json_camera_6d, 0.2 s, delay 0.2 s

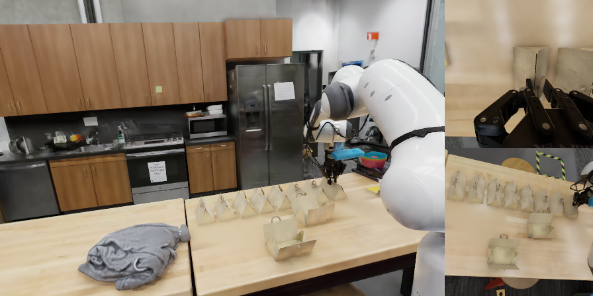R 526 161 1119, 8 97 24, -97 12 -19, 25. Camera 539, -7 -97 -25
{"arm": {"position": [0.526, 0.161, 1.119], "rotation": [0.213, 0.219, -0.952, -0.974, 0.125, -0.189], "gripper": 0.025}}

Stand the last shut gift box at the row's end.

{"arm": {"position": [0.522, 0.119, 1.107], "rotation": [0.205, 0.220, -0.954, -0.976, 0.123, -0.181], "gripper": 0.085}}
